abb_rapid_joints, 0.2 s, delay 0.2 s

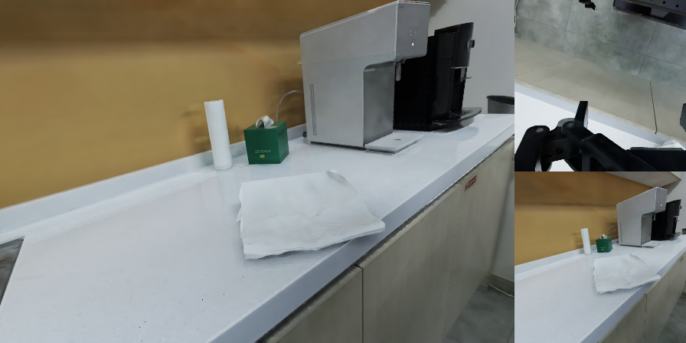R joints 0 -47 3 -161 -13 113 -8, 297 -40 221, 0 -25 -97, -25 94 -24, 84. Camera 241 403 242, 80 -51 -32, -57 -81 -14
MoveAbsJ [-0.3,-46.8,3.2,-160.8,-12.6,113.4,-8.3], vmax, fine, tool0;
g_MoveTo 83.8;

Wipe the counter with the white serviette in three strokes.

MoveAbsJ [-0.3,-40.4,5.3,-157.3,-9.9,115.6,-2.2], vmax, fine, tool0;
g_MoveTo 45.9;
